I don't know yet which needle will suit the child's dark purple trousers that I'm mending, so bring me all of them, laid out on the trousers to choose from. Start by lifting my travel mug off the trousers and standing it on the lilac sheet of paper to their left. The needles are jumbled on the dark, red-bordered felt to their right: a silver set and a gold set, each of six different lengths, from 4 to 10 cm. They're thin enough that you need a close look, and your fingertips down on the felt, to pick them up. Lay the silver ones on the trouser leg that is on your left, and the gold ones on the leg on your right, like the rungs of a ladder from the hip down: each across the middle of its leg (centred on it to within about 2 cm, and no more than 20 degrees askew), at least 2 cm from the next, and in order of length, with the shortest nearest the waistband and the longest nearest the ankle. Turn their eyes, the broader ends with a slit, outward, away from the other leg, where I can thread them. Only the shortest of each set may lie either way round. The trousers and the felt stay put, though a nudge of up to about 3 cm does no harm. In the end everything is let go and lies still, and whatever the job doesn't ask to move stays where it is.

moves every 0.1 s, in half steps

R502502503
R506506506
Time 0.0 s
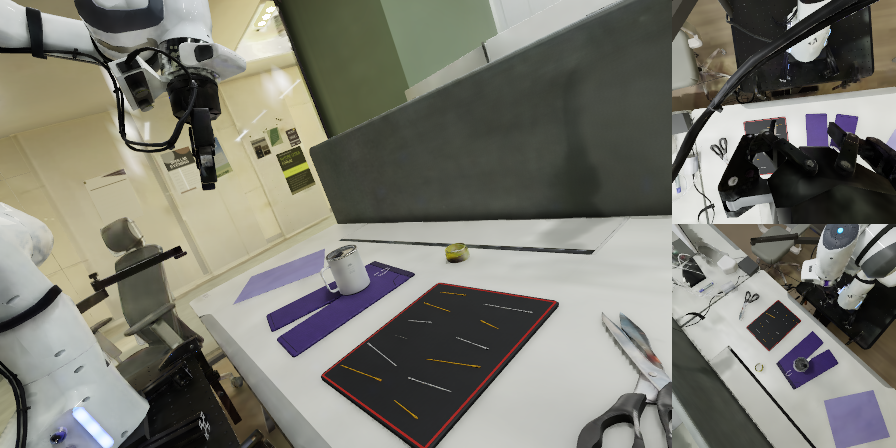C511 R444500386478596482458507590089e350409357

R519520524502500496500
R534536540504502495500
R552560574506504491500
R565582599508506490500
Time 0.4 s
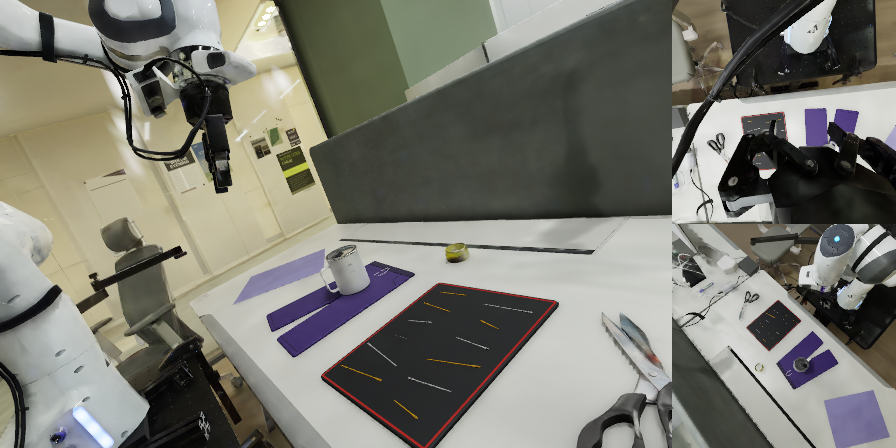C511 R449505391482597485458506590089e355408359

R571598623509506488500
R574608637509508488500
R570610649511508487500
R567608656512508488500
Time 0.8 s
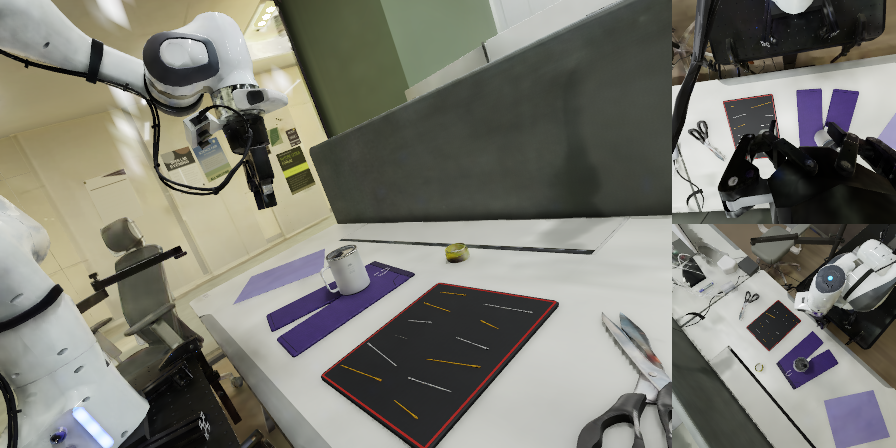C511 R458520410489599490460505591089e368406367

R562602664512508488500
R559600670512510488500
R550606674512510488500
R543614675513510490500
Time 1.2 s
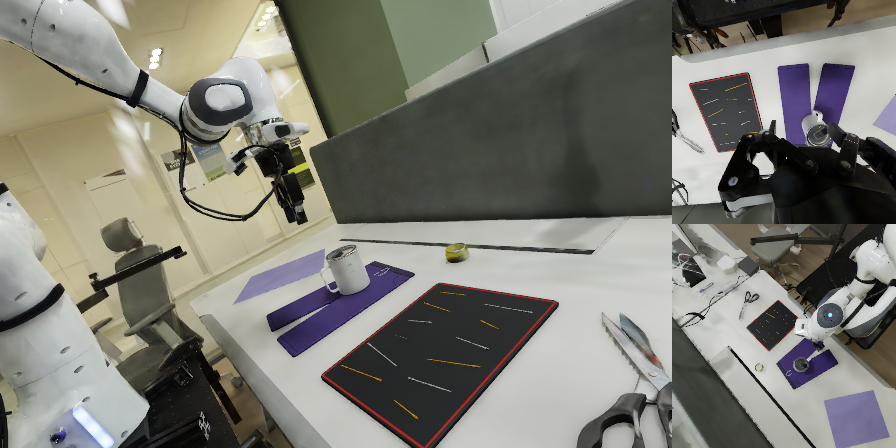C511 R464536433496600495462503592089e384408378

R533608653511508491500
R526600632510508494500
R523572591507506496500
R522548559505506497500
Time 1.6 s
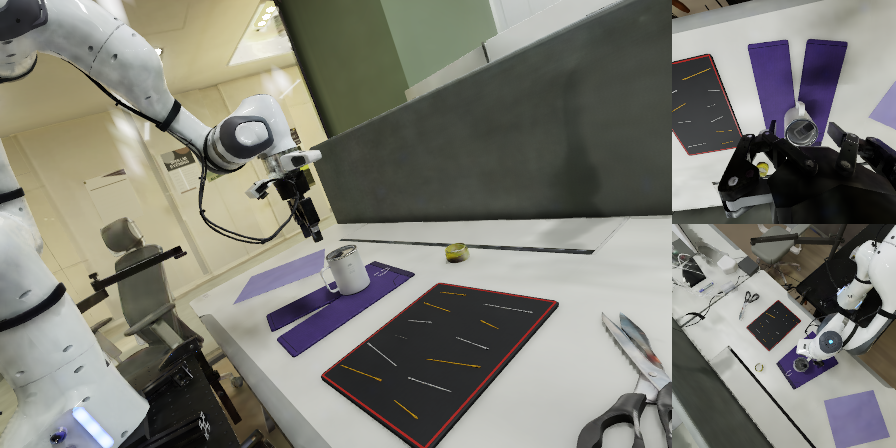C511 R466551450499600500464500593089e396414388

R521522534
R519506519
R516498514
R512496512
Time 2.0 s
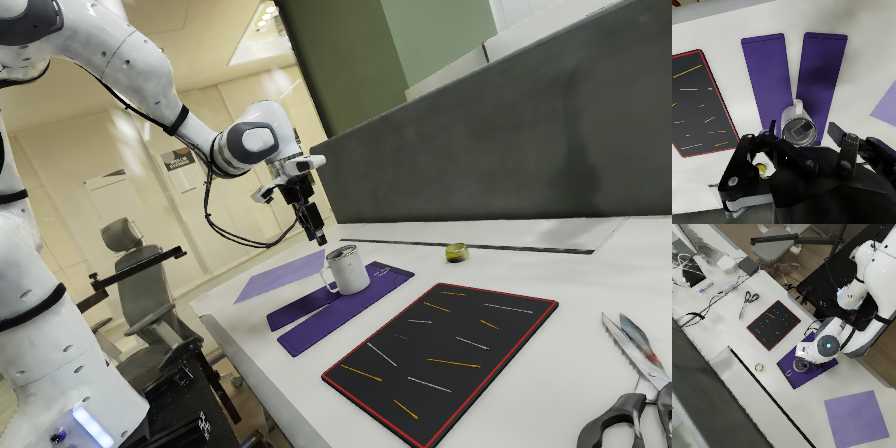C511 R467553452499600500465499594089e398415391

R512496512
R511496510
R510498508
R506500506
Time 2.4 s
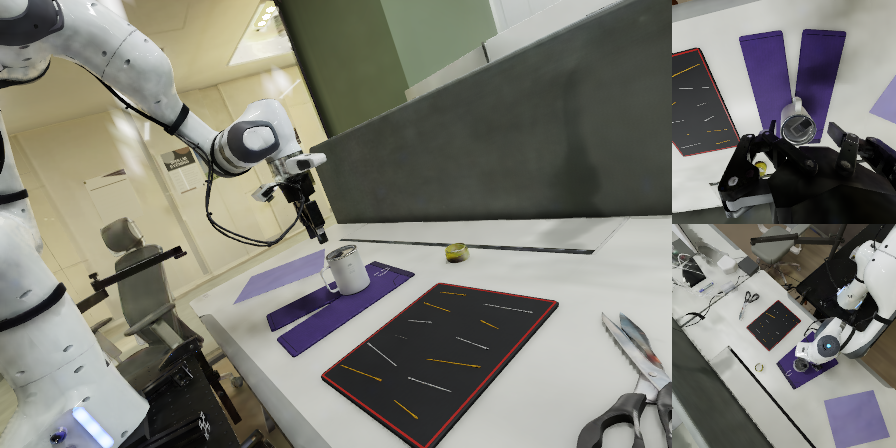C511 R468552453500600501466499594089e398415391

R504502502
hold
hold
hold
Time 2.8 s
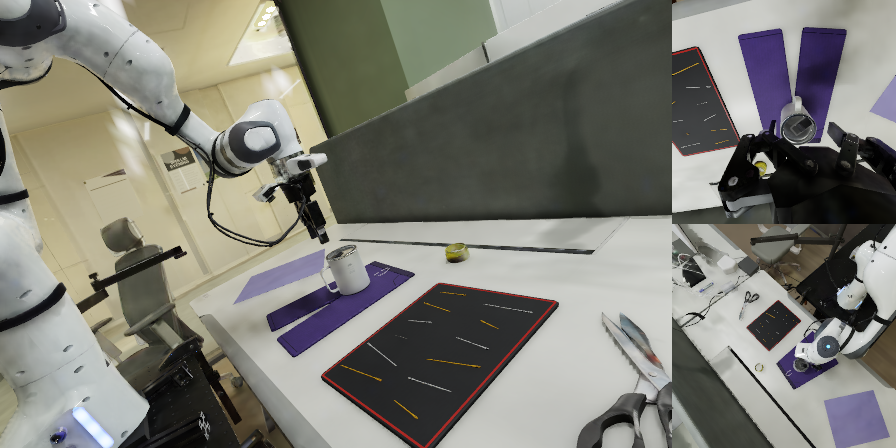C511 R468553454500600501466499594089e399416391

hold
hold
R495506499500498500487
R490512499500498500487
R476534496500496500473
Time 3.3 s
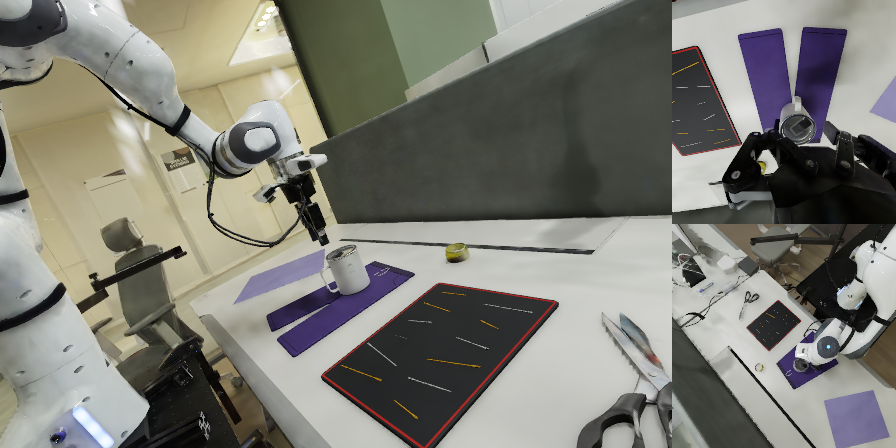C511 R468553454500600501466499594077e399416391

R463554490500494500483
R461572486498494501471
R465582484498494501480
R476580487500496500488
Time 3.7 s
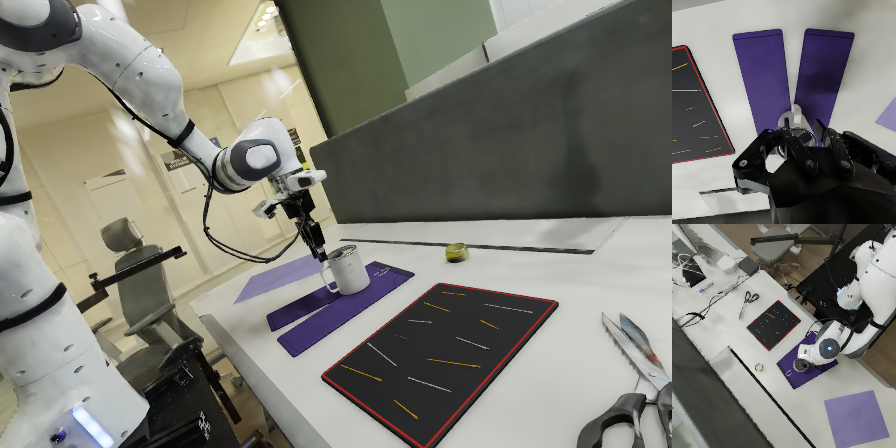C511 R464561454500600500463500593048e401418394

R487574489
R492560491
R497546490
R499530491
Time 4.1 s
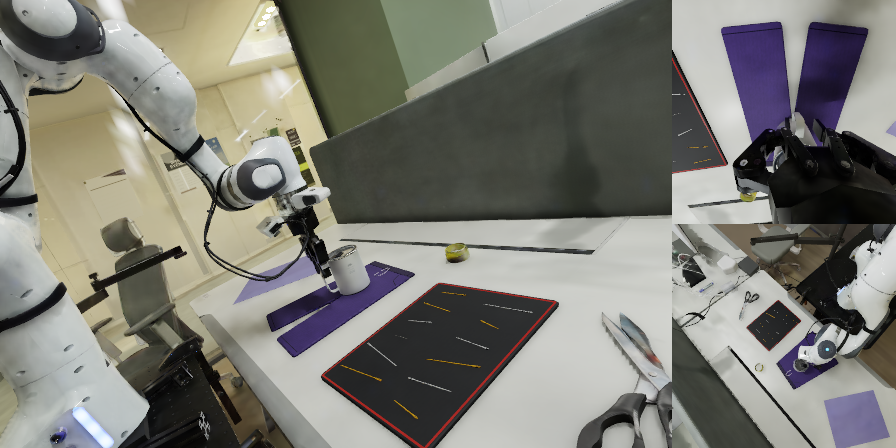C511 R462572454500600501462499592046e407422398

R499518491
R502508492
R502502492
R502500492499502498460
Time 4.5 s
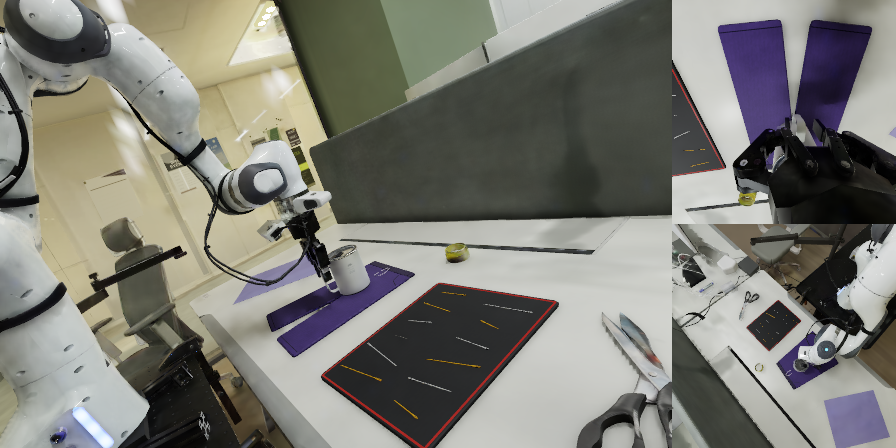C511 R462574453500600501462499592045e408423398

R502500492499502498460
R502500492499500498460
R502500492499500498466
R502500492497500499476
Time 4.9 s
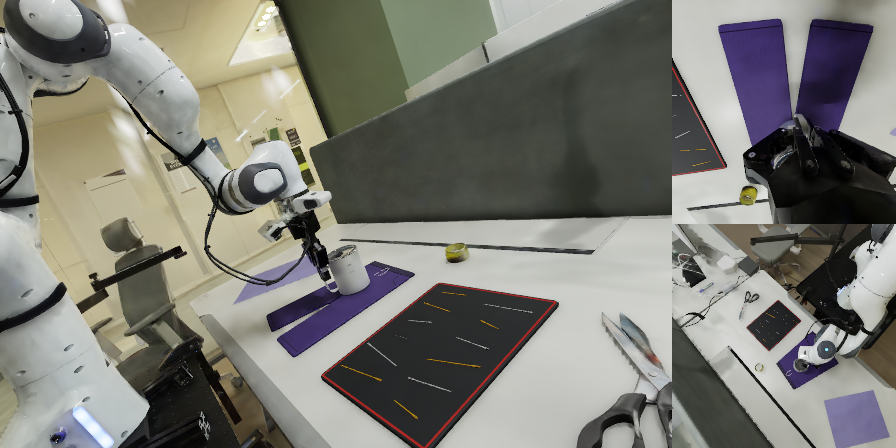C511 R462574453500600501462499593015e407423398

R500500493499500498485
R500500493500500500485
R500500493500500500485
R500500493
R500500493
R499500494
R499500494
R499492494
R499486494
R499468494
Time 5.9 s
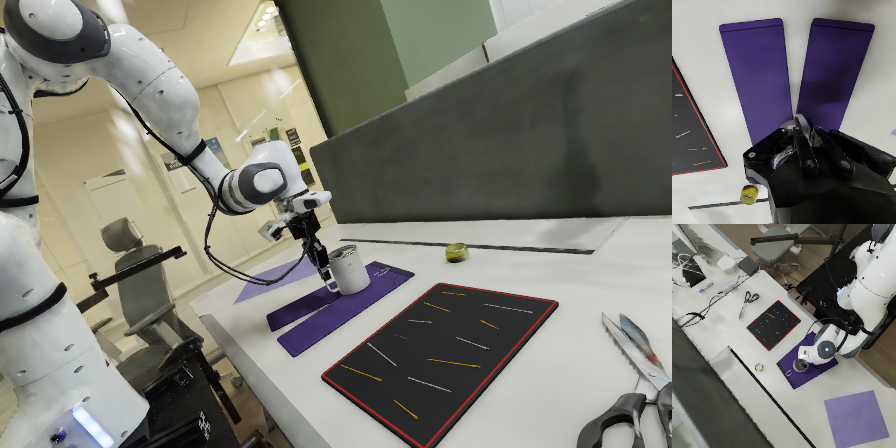C511 R463574453501600501462500593015e407423398

R497452495
R496436498
R495424499
R492432498
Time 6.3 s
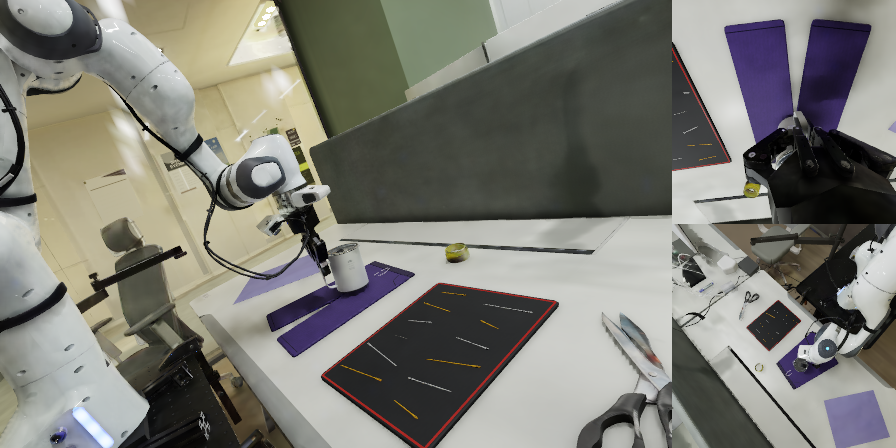C511 R464570453502600501463500593015e405421397

R490448499
R487462498
R486474499
R487478501
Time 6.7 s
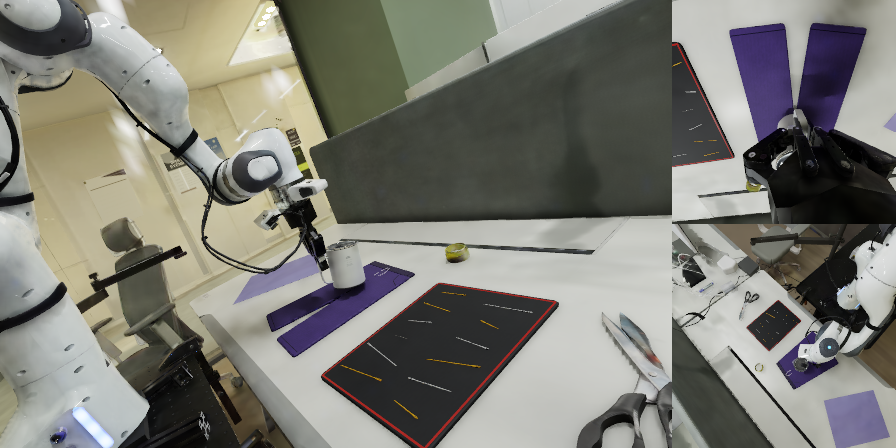C511 R464567452502600500463500593015e403419395

R489476502
R490476503
R493480504
R495488503
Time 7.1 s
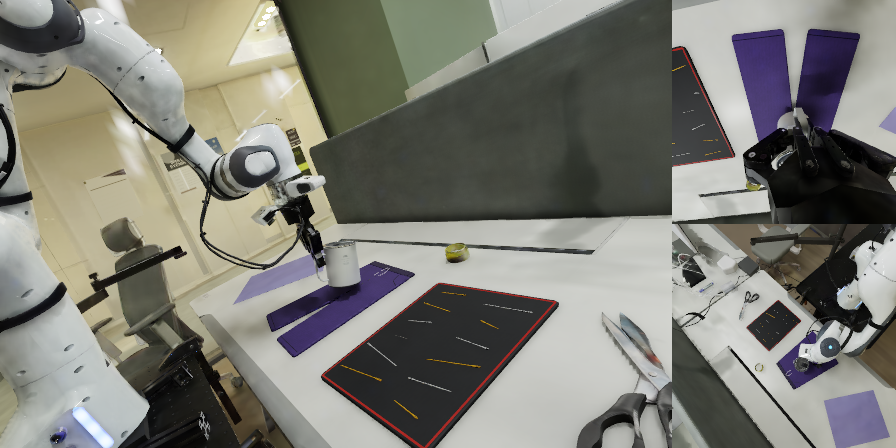C511 R463564453501600500462500593015e402418394

R497498499
R499504498
R499506498
R501506502
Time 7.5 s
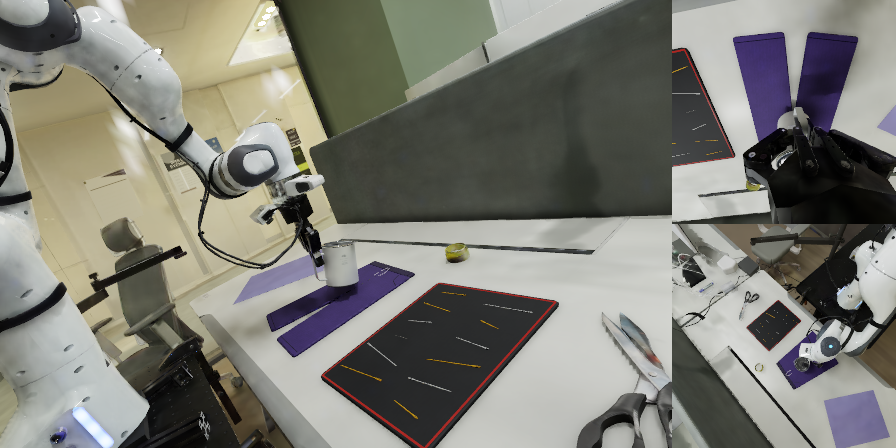C511 R462563452500600500462500592015e401418394

R502504503
R503504505
R502504503
R502504503
R504504502
R504504502
R504504502
R504504502
R504504502
R505502504
R505502504
R505500504
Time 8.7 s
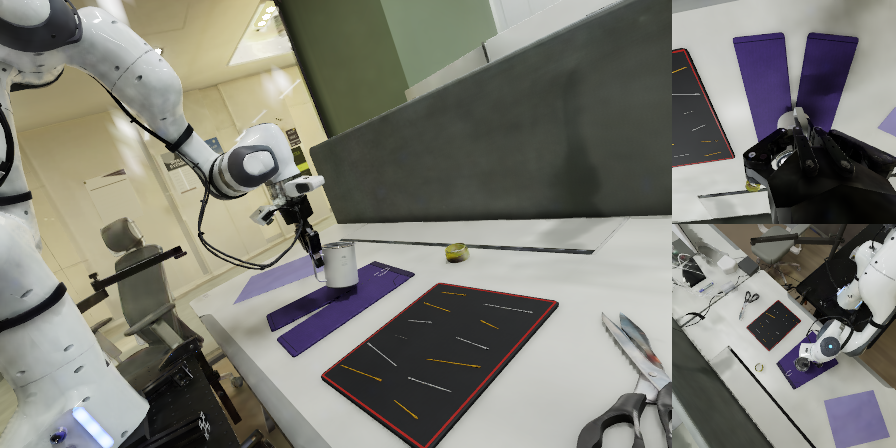C511 R462564452500600500462500592015e401418394

R505500504
R504500502
R504500502
hold
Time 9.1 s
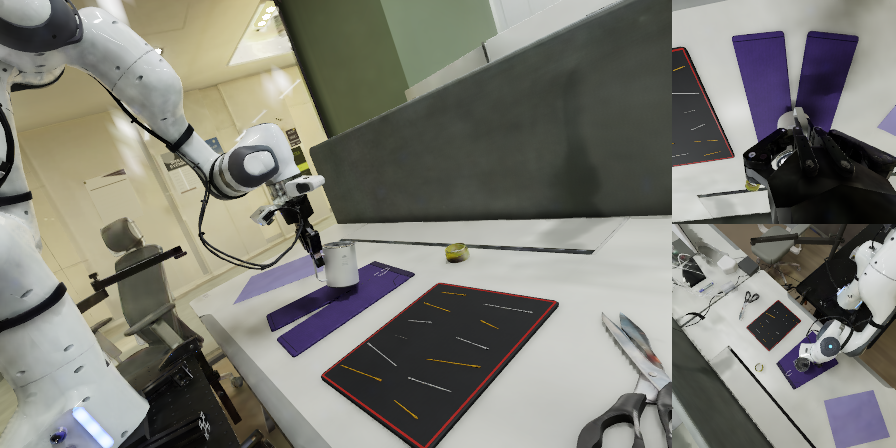C511 R462564452500600501462499592015e402418394

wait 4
R498500501
R498500504
R496500516500496500490
R494500529500492500490
R486500558498482501490
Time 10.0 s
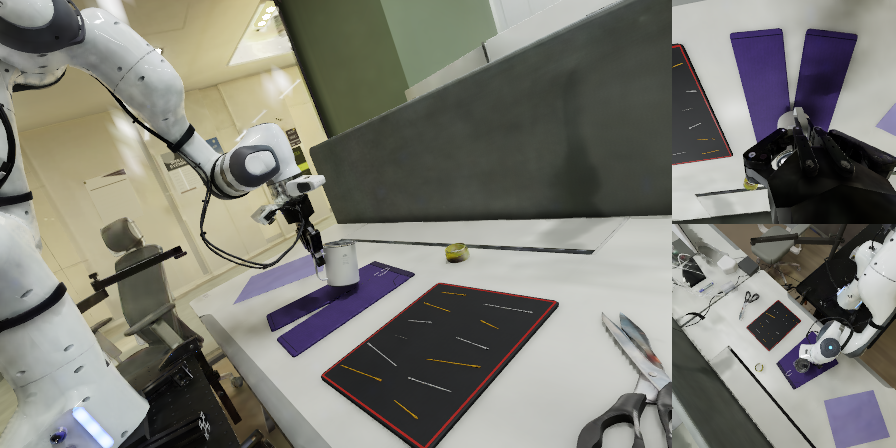C511 R463564454501600501461499592015e402419395

R478500579498474501490
R467502604497466499490
R461502620496460500490
R453502630494456501490
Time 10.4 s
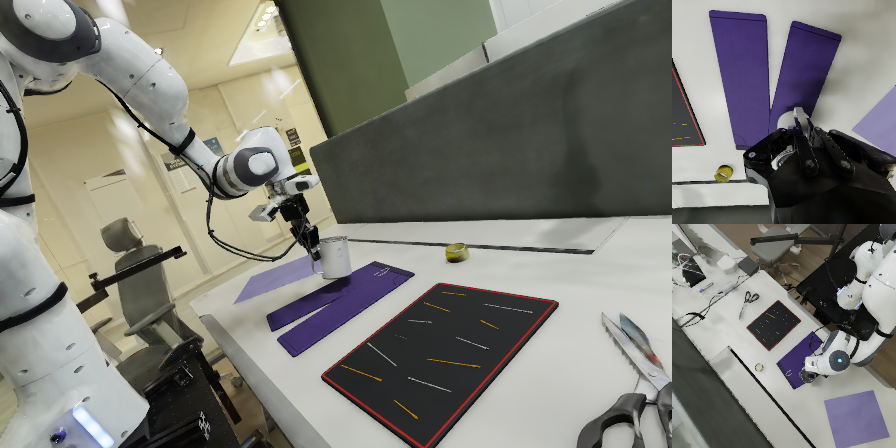C511 R459564467501600503449498586015e403421399

R448504634494454501490
R444504635494454501490
R440506635493454500490
R432506635493454500490
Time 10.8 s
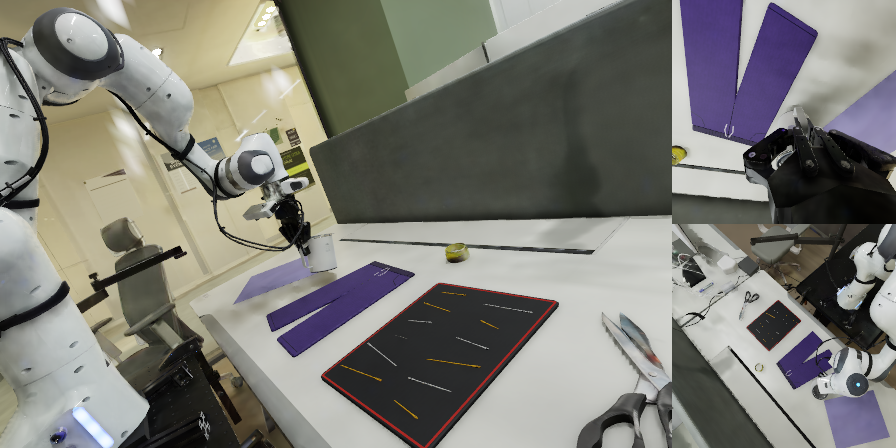C511 R448563491500600503430498571015e403426408

R428506635495454499490
R421506632495454499490
R418506627495454499490
R422510613493458497490
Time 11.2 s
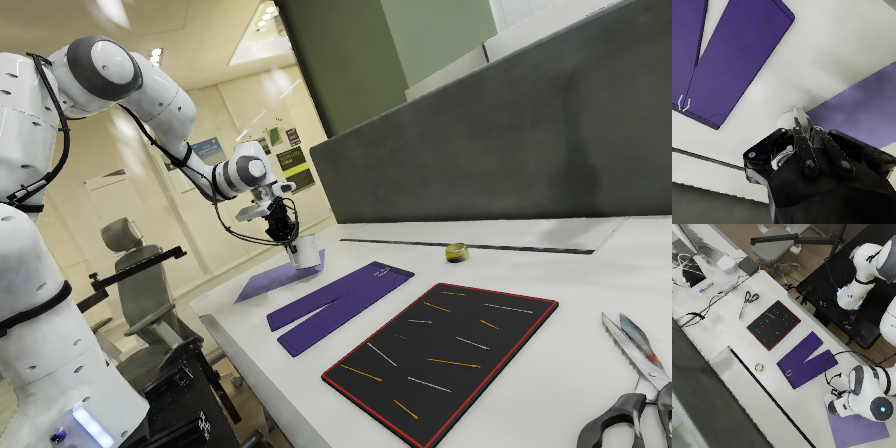C511 R435564510499600503416497554015e402432416

R426516601493462497490
R445528578493470497490
R458536558493476497490
R480542536493484497490
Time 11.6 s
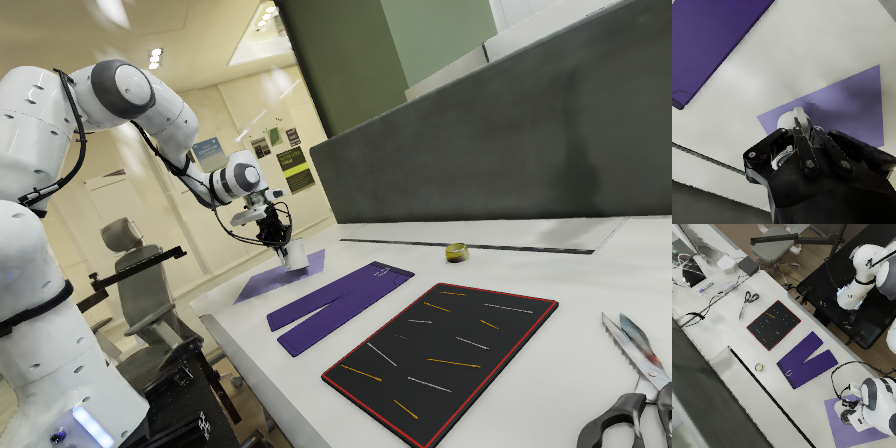C511 R425567522499600503409498541015e401439423

R491546520493488497490
R501540509493492497490
R502536503495494496490
R500534500495496496490
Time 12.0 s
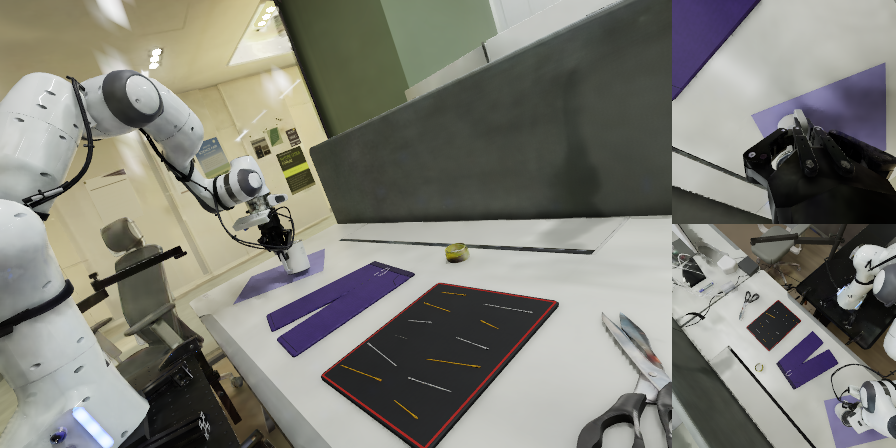C511 R425571524499600502408498539015e402442426

R499534498496496498490
R500532500496496498490
R500530500496496498490
R501524502498496497490
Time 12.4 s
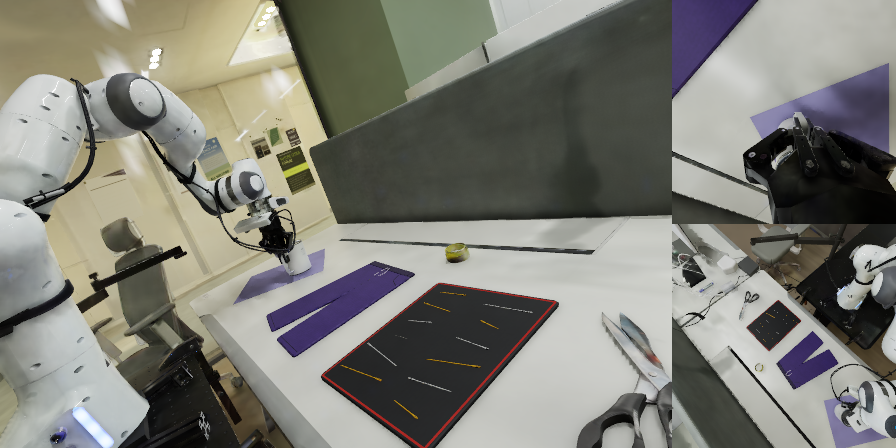C511 R425573524498600502408498539015e402443426

R501520502497496495490
R501518502497496495490
R501516502497496495490
R500514500498496497490
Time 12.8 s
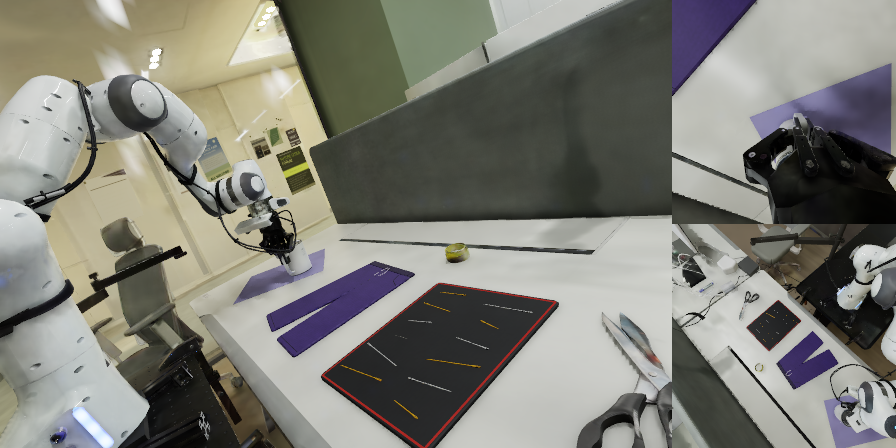C511 R425574524498600501408498538015e402444427

R500514500
R500510500
R500508500
R501506497
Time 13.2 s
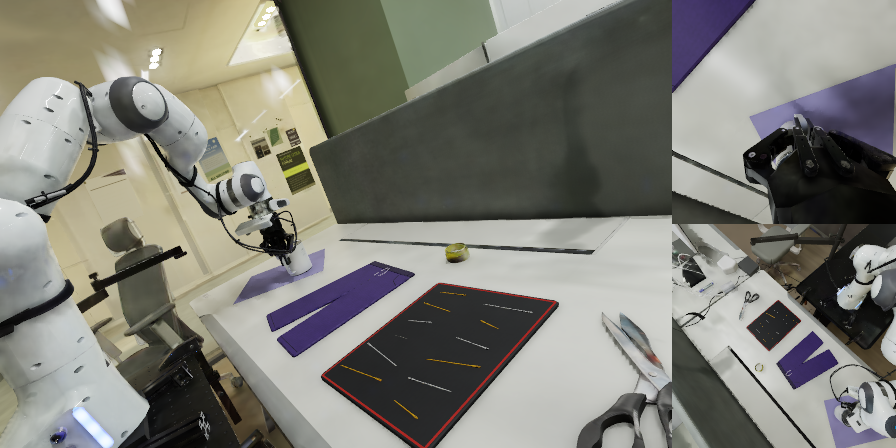C511 R425575525499600501407499537015e402445427

R501506497
R501506497
R501506497
R501506497499502498529
R501506497499502498530
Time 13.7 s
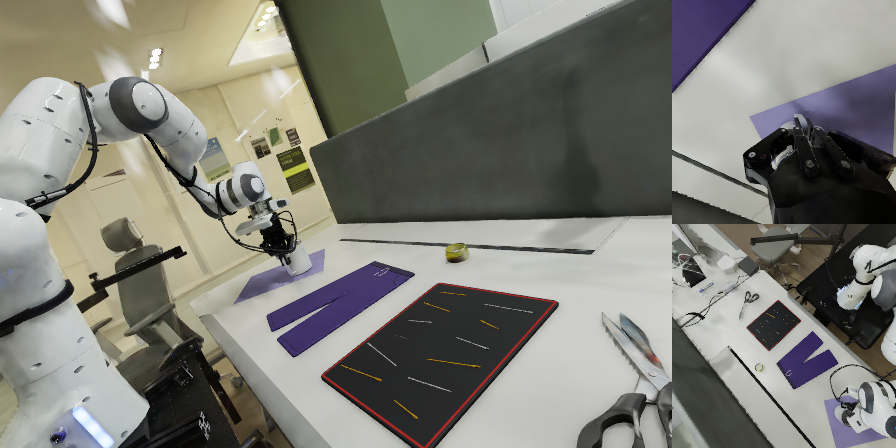C511 R425575524500600501407500537019e402445428

R499506498500502500529
R499500498500502500521
R500494500500502500511
R503488501
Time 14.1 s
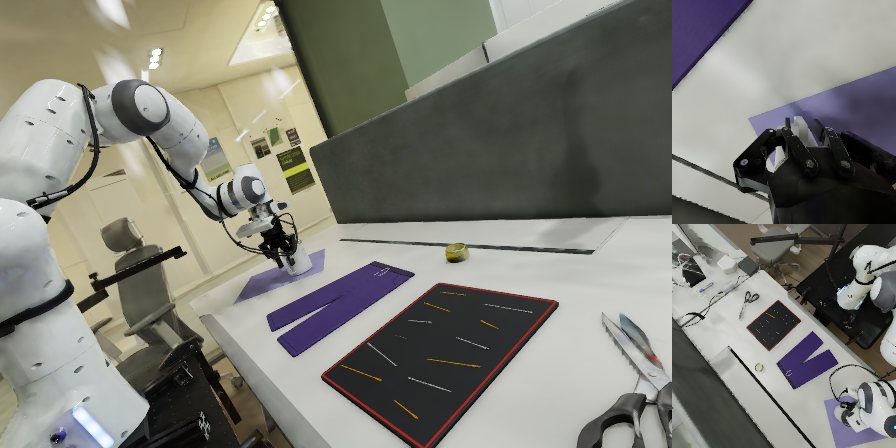C511 R425577524500600500407500537045e402446428

R502490499
R501492497
R499494494
R499494494
R499494494
R499494494
R499494494
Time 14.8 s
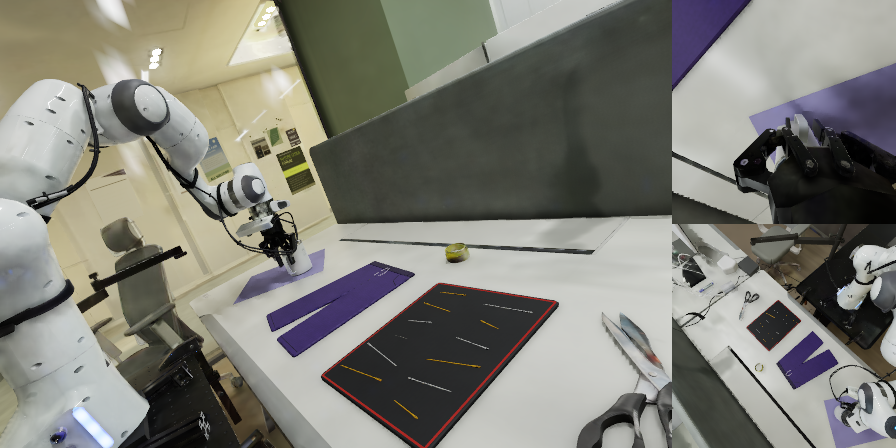C511 R425576525500600501407500537044e402446428

R499488494
R498480492
R498460492
R495440491
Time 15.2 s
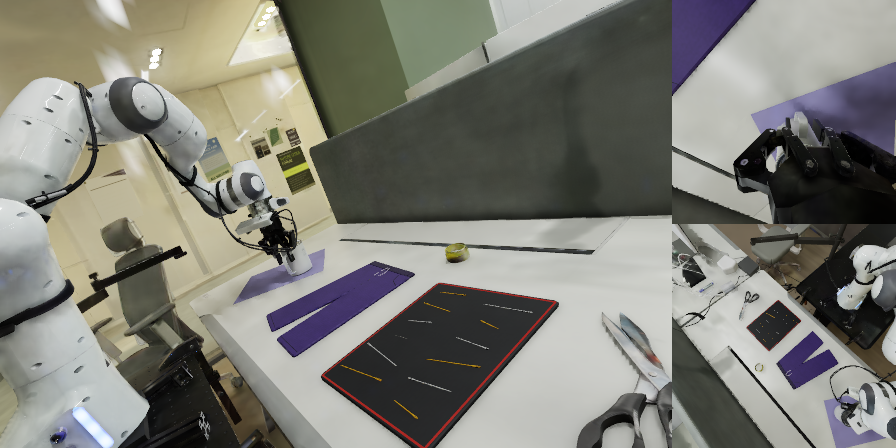C511 R426573525501600501407501537044e402444427

R498418489499502503500
R501404486
R526408470500512504500
R548418456499520505500
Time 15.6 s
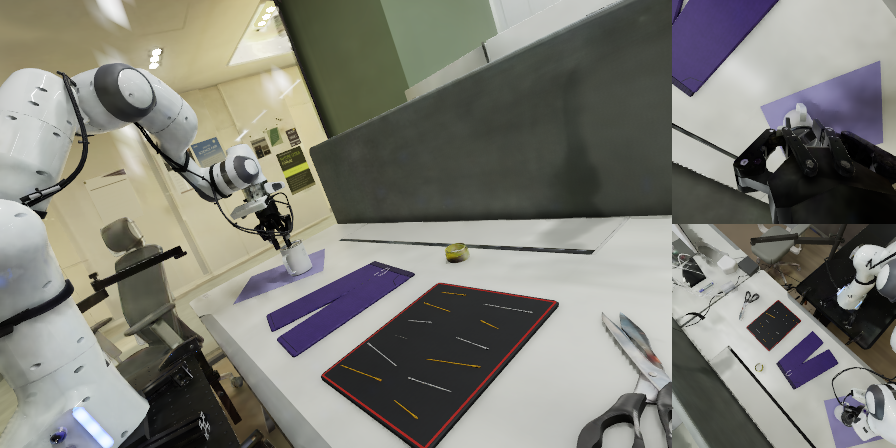C511 R429560525502600501408502540044e401438423

R588446432499534505500
R618470416499544505500
R638486400500552504486
R645494388501556506486
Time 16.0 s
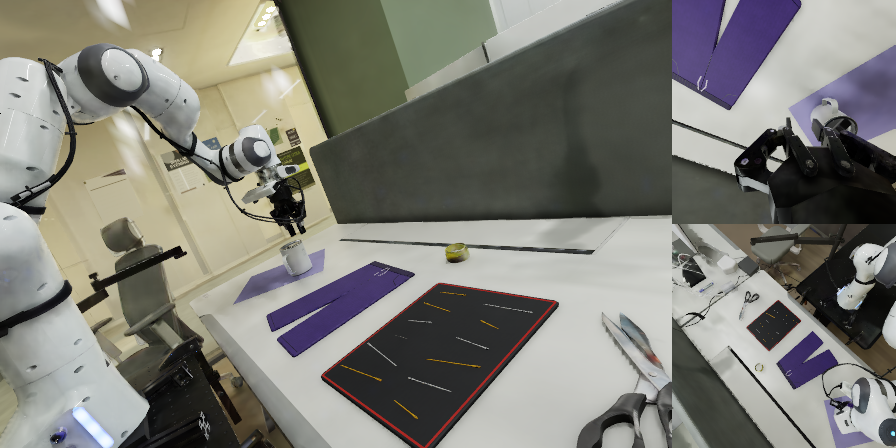C511 R449553514502600500419502559037e404434417

R641494381501558506488
R637490379503558505500
R628488375503558505500
R622486374504558502500
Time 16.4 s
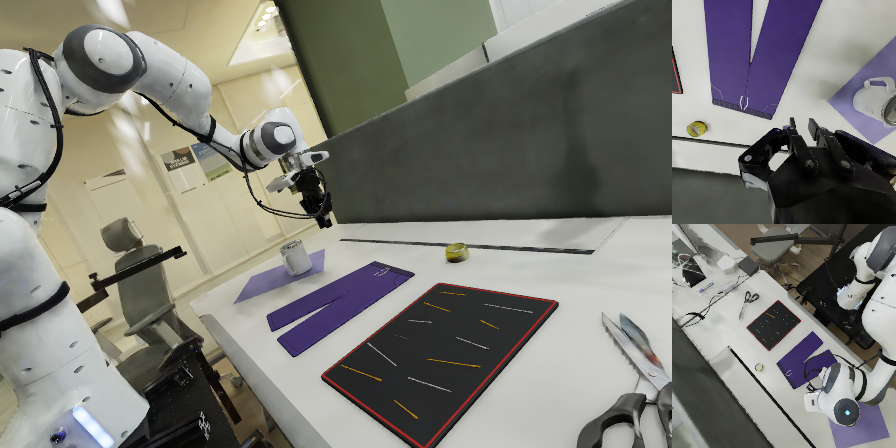C511 R473552495502600499440502580030e410432410

R614488367504560502500
R609488363504560502500
R601488359505560504500
R596488357507558503500
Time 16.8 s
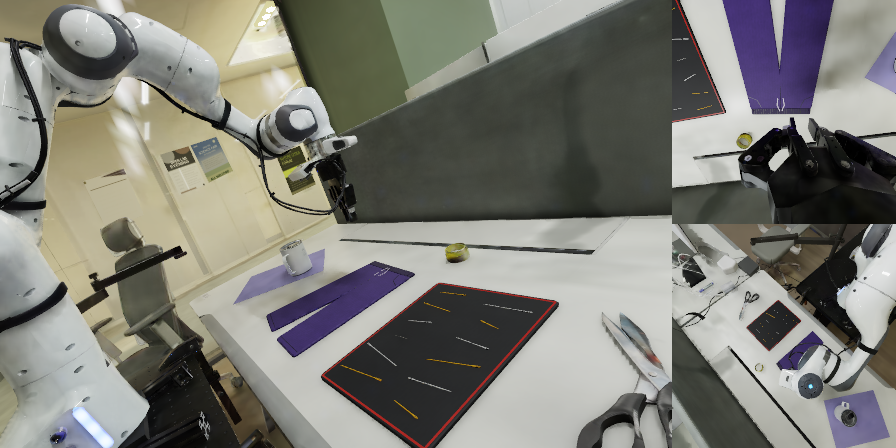C511 R490550476502600498463502593030e413430404

R588490353505558501500
R583490348505558501500
R575490346505560501500
R570490345505560501500
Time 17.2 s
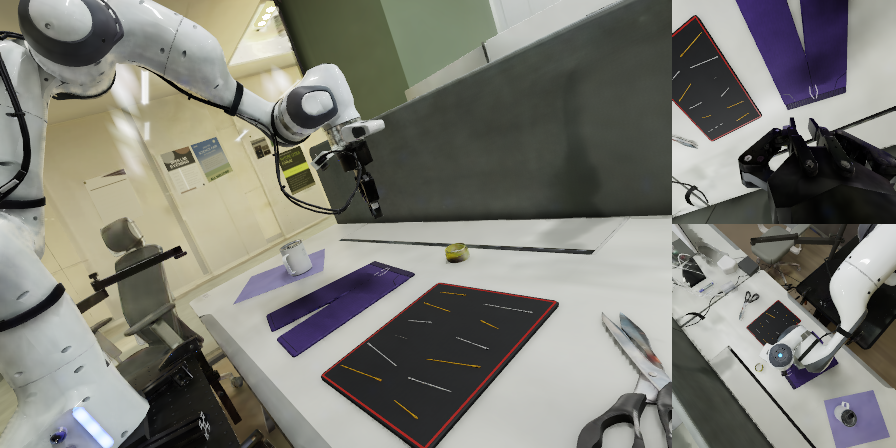C511 R508548449501600498496502600030e416428396

R560490341505560501500
R555490340505558501500
R545490339505558501500
R538490336505558501500
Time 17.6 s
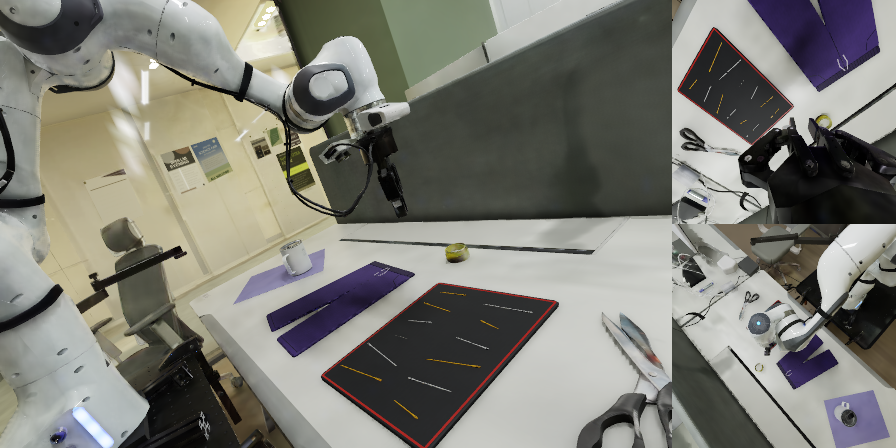C511 R519546422501600498526502597030e418426389

R528490335505560501500
R521488335505560501500
R512488336505560501500
R506488337505558501500
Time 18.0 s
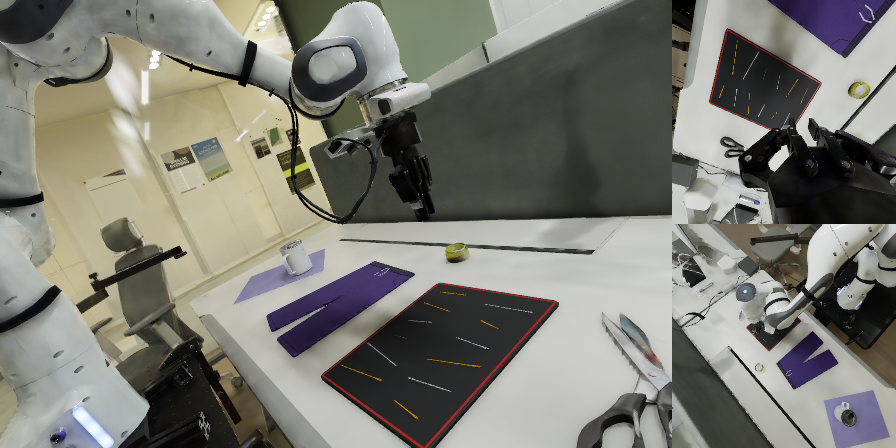C511 R524544398501600497551502586030e419425383

R497488342505558501500
R492490348505556501500
R487496375507548500500
R484504400507540500500
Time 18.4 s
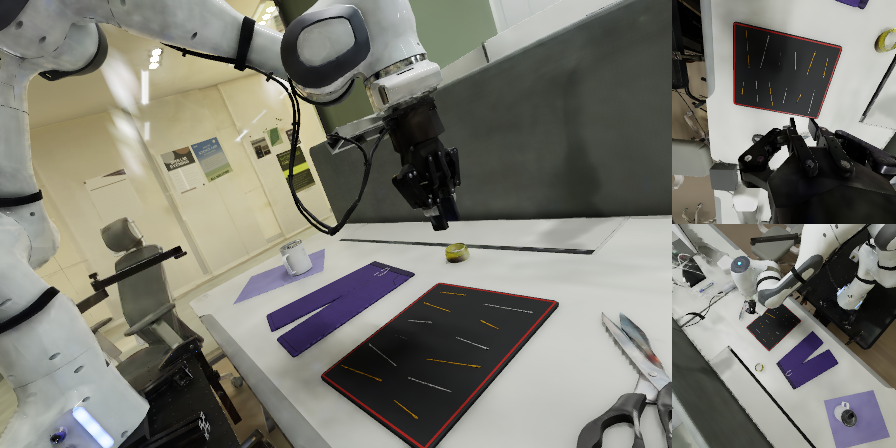C511 R525542372501600497573501568030e418423376

R485512444505526501500
R487518475504516500500
R493518500504508500500
R496518509506504499500
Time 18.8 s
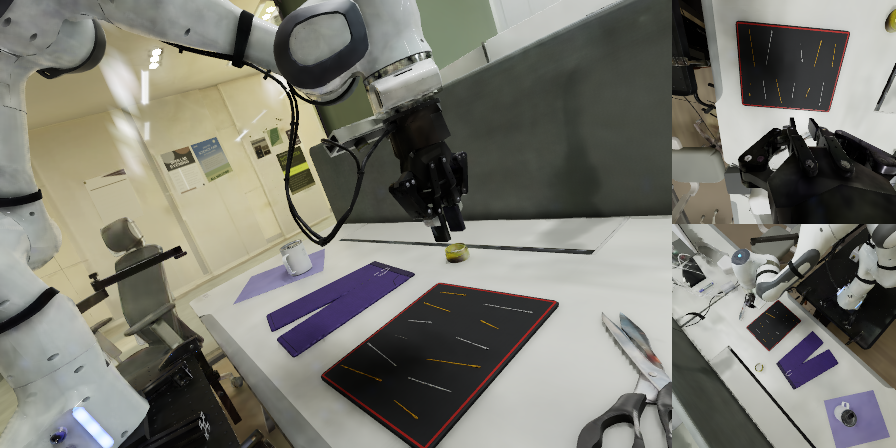C511 R523543363499600498580502560030e418423374

R501514509505502497500
R503512510
R505512509
R505510509
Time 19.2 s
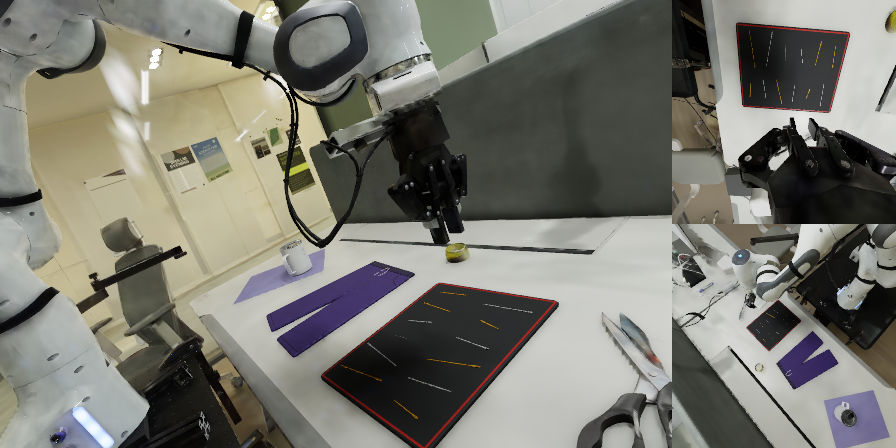C511 R523544363499600498580502559030e418423374

R505510509
R504510507
R504508507
R503506505
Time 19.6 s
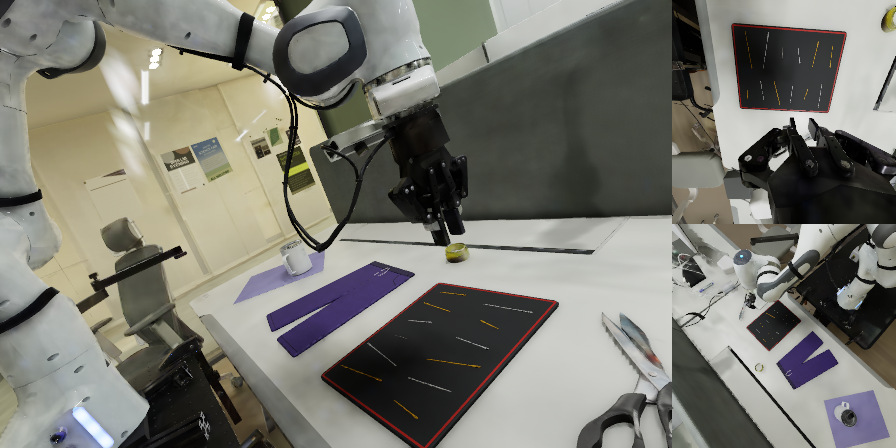C511 R523545364500600500581500558030e418423374

R504502502
R503502501
hold
hold
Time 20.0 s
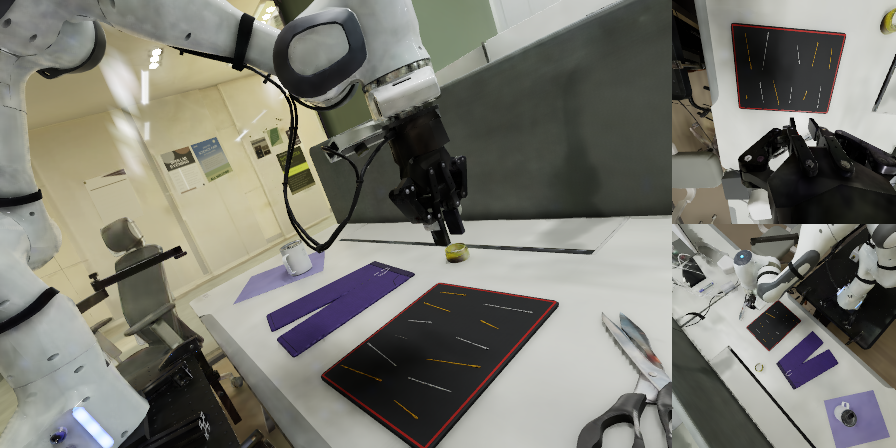C511 R523545364501600500581499559030e419423374

R498504501
R496508505
R479528522
R462548537
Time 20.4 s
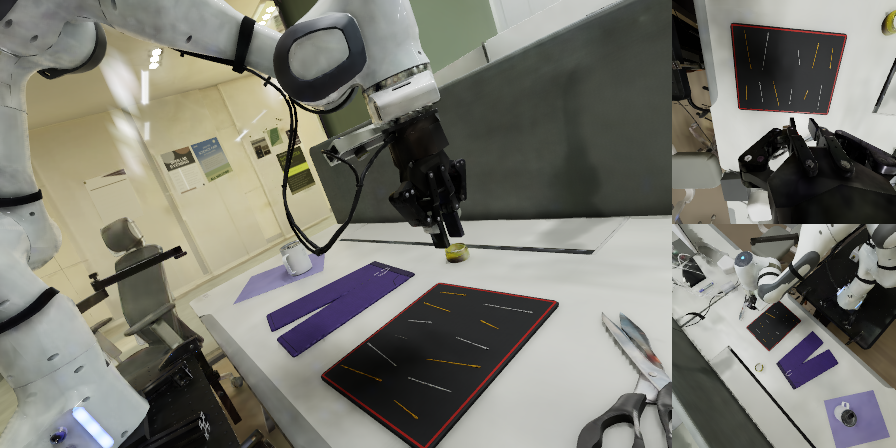C511 R522547365501600500580499560030e419423375

R431580563498498501500
R406604581498496501500
R390618588
R381622589500498500500
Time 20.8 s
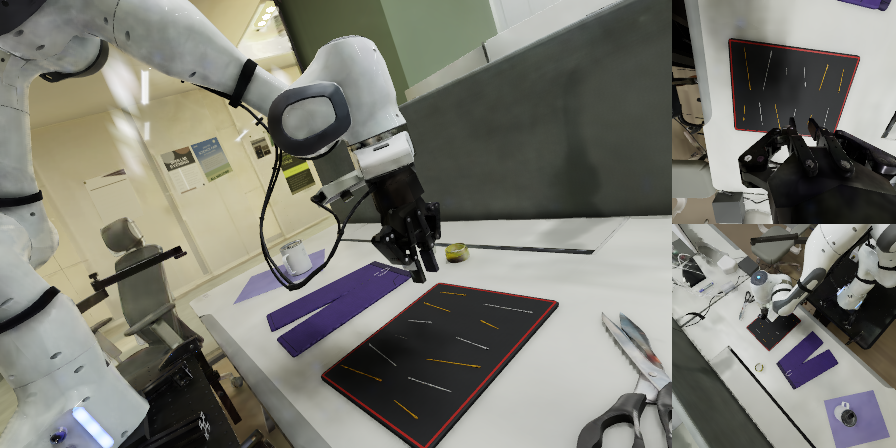C511 R510562377500600500578500563030e419424379

R393612570
R408600553
R441580529
R465564516
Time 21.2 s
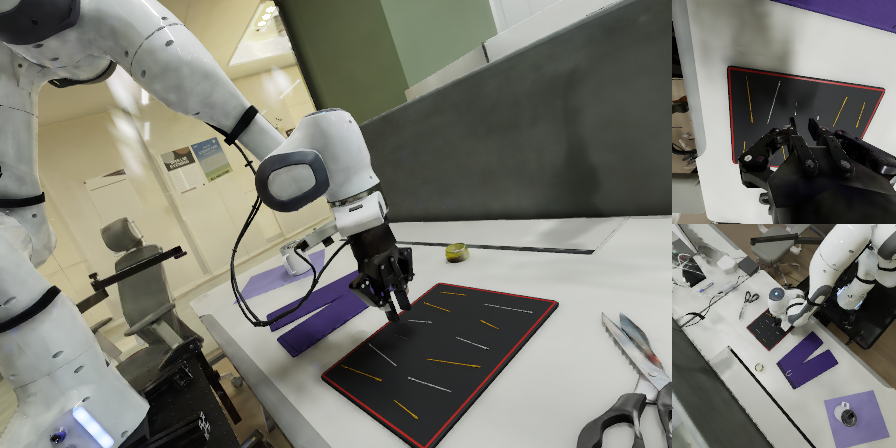C511 R497578385500600500577500564030e420426383

R487548506
R498536504
R501524502
R504516502
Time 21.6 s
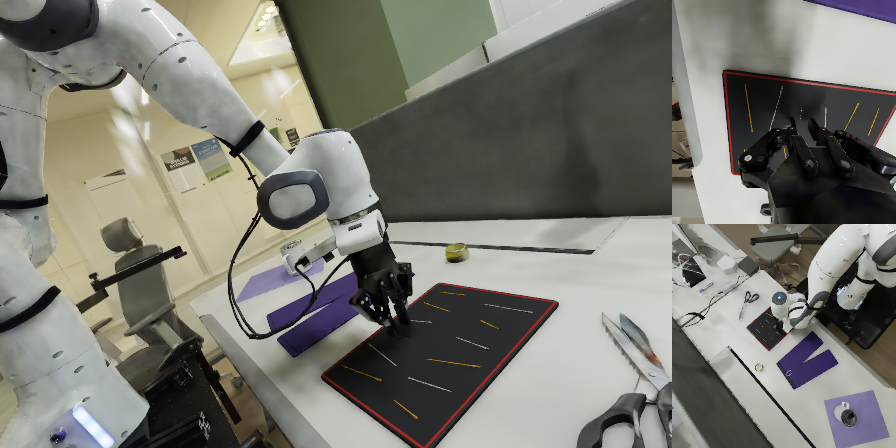C511 R495584386500600500577500563030e423429384

R507508503
R507504503
R507502503
R507502503
R507502503
R507502503
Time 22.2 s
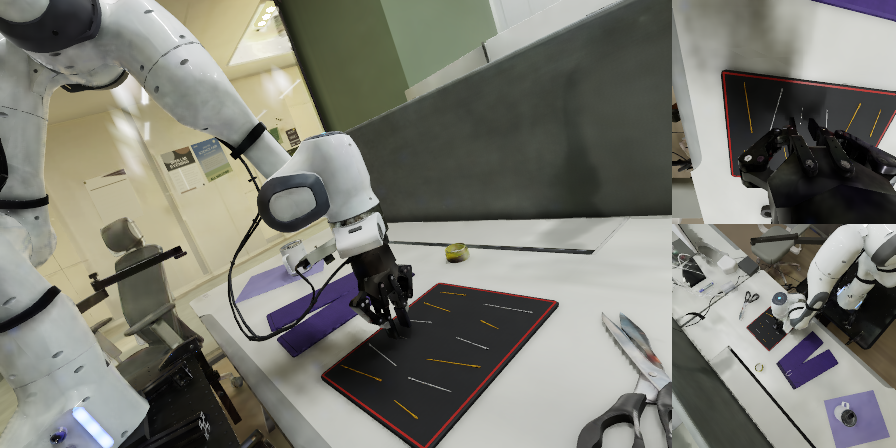C511 R495584386501600500578500563030e424429384

R507500503
R508500502
R507500503
R504502502
